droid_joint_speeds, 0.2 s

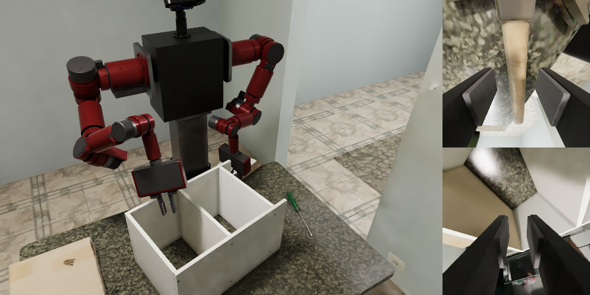R joints 162 -83 48 66 -146 99 -120, 540 -291 291, 45 1 -89, 37 91 20, 21. L joints -91 -117 154 -82 8 116 6, 245 123 58, -11 13 -98, -94 -33 6, 44. Camera 1285 -494 1039, -73 38 -56, 46 89 0

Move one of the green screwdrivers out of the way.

[0.00, 0.00, 0.00, 0.00, 0.00, 0.00, 0.00, 0.74, -0.19, 0.05, -0.12, -0.31, -0.03, 0.26, 1.01, 0.45]
